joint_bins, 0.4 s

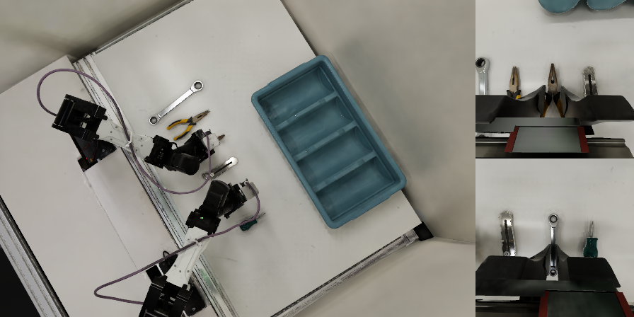R joints 36 88 43 -11 23 25, 303 -154 45, 65 -2 -76, 3 -100 5, 11. L joints -53 104 51 4 -42 -34, 321 53 39, 83 3 -55, -1 -100 -6, 37. Camera 294 -176 1340, 6 10 -99, 85 -52 0

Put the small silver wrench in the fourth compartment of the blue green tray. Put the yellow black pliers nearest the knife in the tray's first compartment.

128 128 128 129 128 128 0 128 129 130 126 127 126 0
